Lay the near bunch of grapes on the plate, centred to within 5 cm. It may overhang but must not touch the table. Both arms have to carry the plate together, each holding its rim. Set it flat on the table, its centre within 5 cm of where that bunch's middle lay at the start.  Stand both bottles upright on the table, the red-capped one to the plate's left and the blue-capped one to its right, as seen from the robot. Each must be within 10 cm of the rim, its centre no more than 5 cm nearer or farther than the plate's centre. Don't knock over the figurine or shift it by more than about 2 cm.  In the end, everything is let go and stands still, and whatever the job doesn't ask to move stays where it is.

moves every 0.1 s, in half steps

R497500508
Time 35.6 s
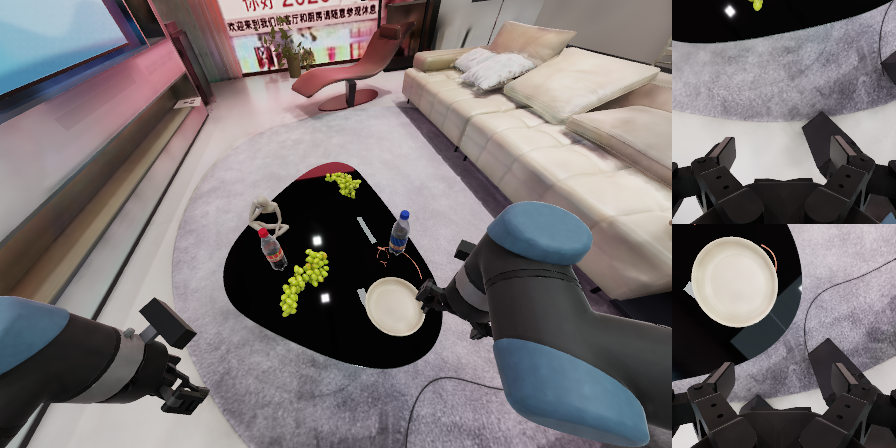C550 R548623282500600498584499446085 L423619259501600499585498447085

R487498529500498500500
R470500562500494500500
R447504595500490500500
R420514621500486500500
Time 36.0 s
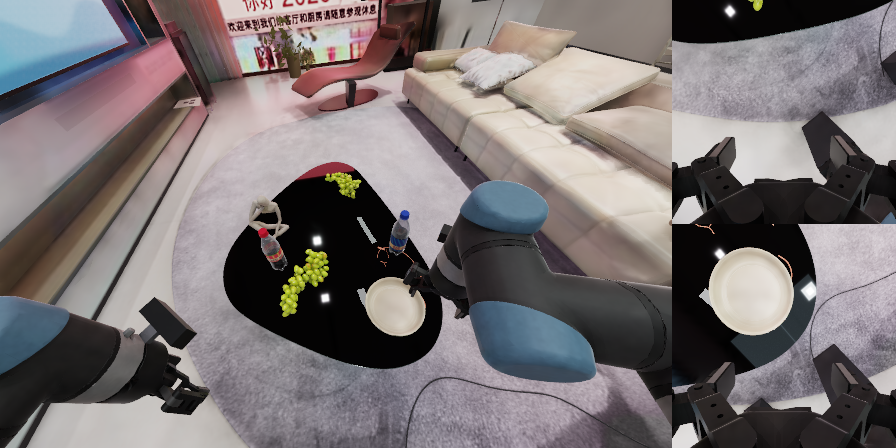C550 R542623294500600498586499449085 L423619259501600499585498447085

R388528641500486500500
R355546650500484500500
R323568648500484500500
R294590634500482500500
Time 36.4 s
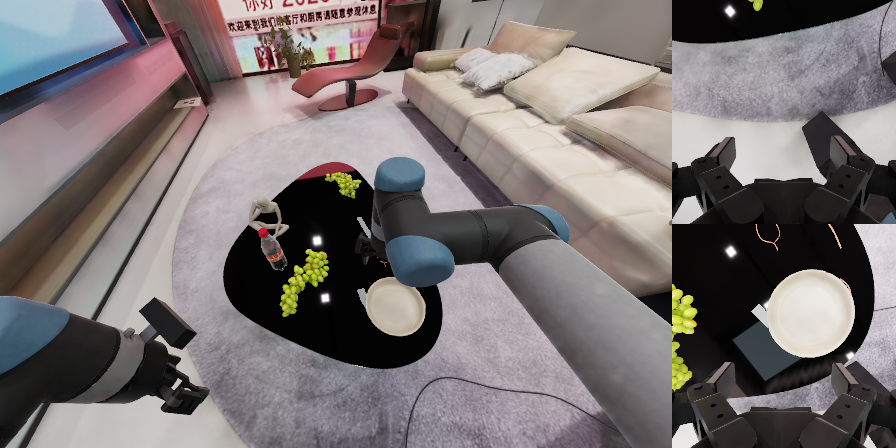C550 R516631321500600499591500458085 L423619259501600499585498447085

R273610613500482500500
R261624586500482500500
R264632557500484500500
R280632528500486500500
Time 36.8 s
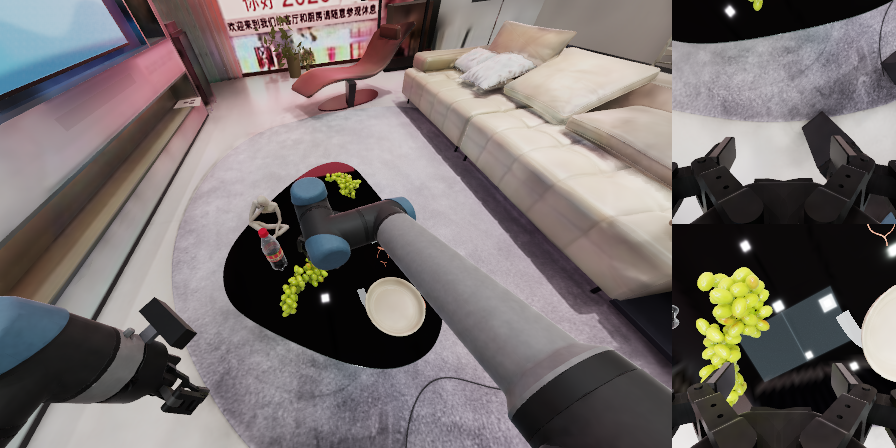C550 R474652336500600500595500468085 L423619259501600499585498447085

R312620506500488500500
R354598493500490500500
R411564491499494499500
R461532494
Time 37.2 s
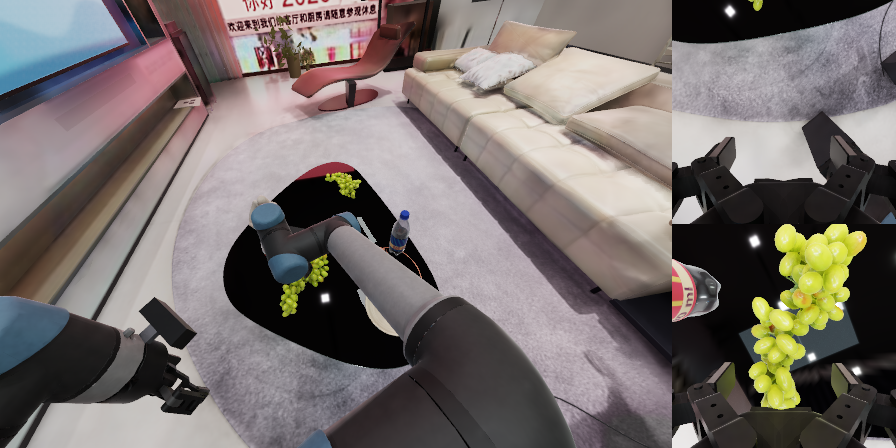C550 R450667336500600500596500473085 L423619259501600499585498447085

R490510496
R500506497
R500504497
R500504497
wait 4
R500514500
R500526500
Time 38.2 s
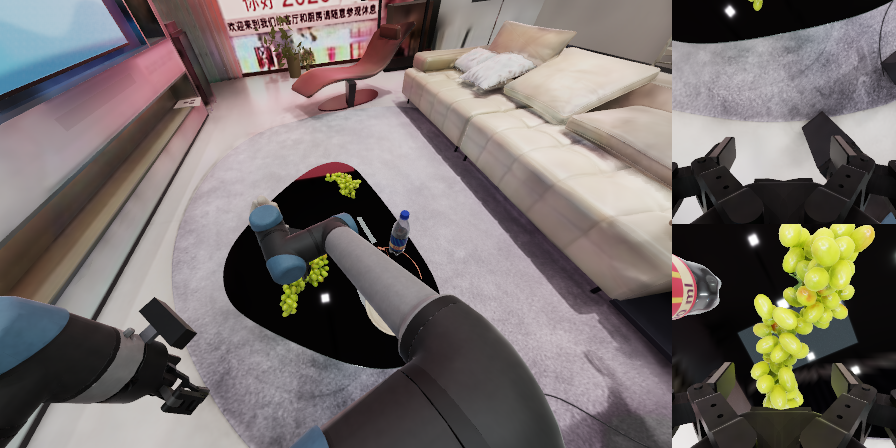C550 R449669336500600500596500473085 L423619259501600499585498447085

R499536501
R497534500500502500500
R497534500
R499532499
